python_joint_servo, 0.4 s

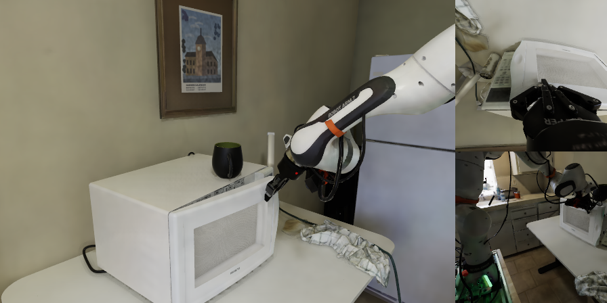R joints 25 19 -22 -118 35 168 -35, 718 16 258, 55 6 -83, -12 99 -1, 0. Camera 240 738 602, 65 -72 -22, -74 -67 1
arm.servo_j([0.432, 0.337, -0.383, -2.052, 0.619, 2.940, -0.607])
arm.gripper.move(0.000)

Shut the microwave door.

arm.servo_j([0.409, 0.352, -0.368, -2.010, 0.666, 2.954, -0.640])
